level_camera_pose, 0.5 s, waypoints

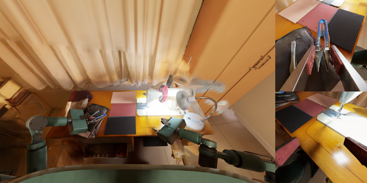R 134 587 262, -52 64 56, 74 1 67, 86. L -297 597 296, 59 70 39, 54 0 -84, 26. Base. Camera 670, 0 73 69, 100 0 0
R533647316448564556574501567086 L426649324559570539554500416026 B500500500

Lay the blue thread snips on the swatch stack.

L413655322545570555577500436000
